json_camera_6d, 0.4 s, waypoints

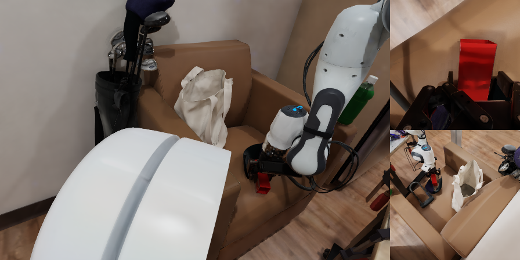R 263 193 893, -10 74 67, -100 -8 -6, 69. Camera 482, 9 -79 -60
{"arm": {"position": [0.263, 0.193, 0.893], "rotation": [-0.011, 0.672, -0.740, -0.995, -0.079, -0.057], "gripper": 0.069}}

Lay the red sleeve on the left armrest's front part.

{"arm": {"position": [0.265, 0.199, 0.896], "rotation": [-0.046, 0.676, -0.735, -0.993, -0.111, -0.041], "gripper": 0.043}}
